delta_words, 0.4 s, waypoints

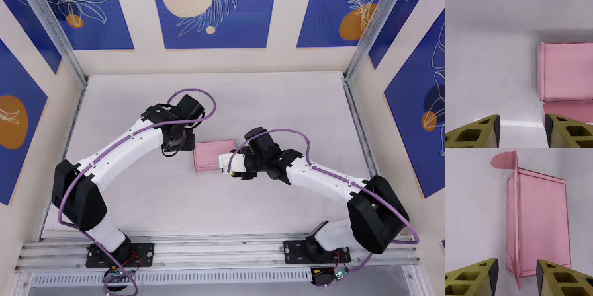R 27 845 441, -59 73 35, -6 -47 88, 32. L -138 788 482, -4 93 36, 99 1 10, 38. Camera 955, 0 86 51, 100 0 0

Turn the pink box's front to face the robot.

R left 5 down 5 away 7 tipnear 6 ccw 1 tipright 1 close 1 L right 0 open 1
